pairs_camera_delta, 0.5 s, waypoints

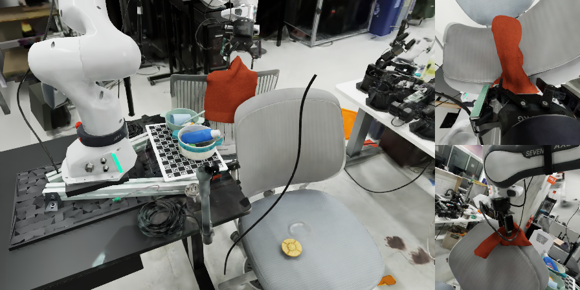R 82 -285 1173, -9 99 14, 99 11 -11, 89. Camera 849, 0 -78 -63

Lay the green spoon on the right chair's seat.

position x=-3 y=-4 z=-3 rotation rx=+0.2 ry=-0.1 rz=+1.4 grip=-1
